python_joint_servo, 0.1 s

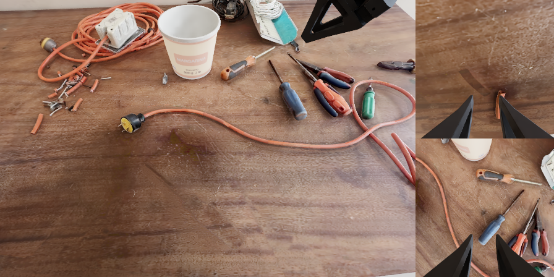R joints -104 51 92 -122 -101 -23 68, 502 -139 179, 28 32 -91, 75 -67 0, 28. L joints 75 -116 -94 105 86 -16 -70, 256 568 36, 1 0 -100, -10 -99 0, 32. Torso joints 140. Base. Camera 219 26 340, 50 -1 -87, 0 -100 0
right.servo_j([-1.814, 0.891, 1.611, -2.137, -1.759, -0.406, 1.181])
right.gripper.move(0.028)
left.servo_j([1.311, -2.030, -1.632, 1.841, 1.504, -0.285, -1.229])
left.gripper.move(0.032)
torso.move(0.140)
base.move(0.000, 0.000, 0.000)

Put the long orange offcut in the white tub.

right.gripper.move(0.030)
left.servo_j([1.311, -2.070, -1.643, 1.872, 1.500, -0.291, -1.217])
left.gripper.move(0.034)
base.move(0.000, 0.000, 0.001)
